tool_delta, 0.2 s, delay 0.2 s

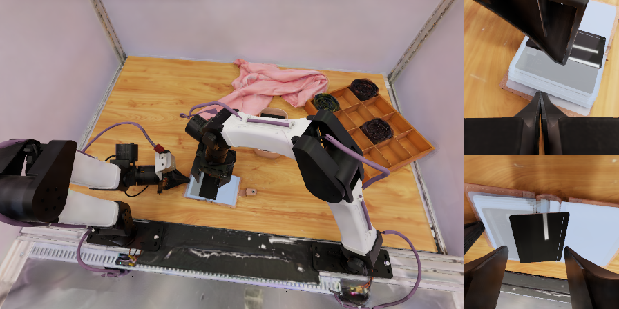R -69 679 305, -17 98 4, 97 17 -17, 62. L -142 693 315, 93 33 18, 18 2 -98, 0. Camera 714, 0 86 50, 100 0 0

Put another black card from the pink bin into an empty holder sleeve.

R503514504492500500499 L490503498501495496500
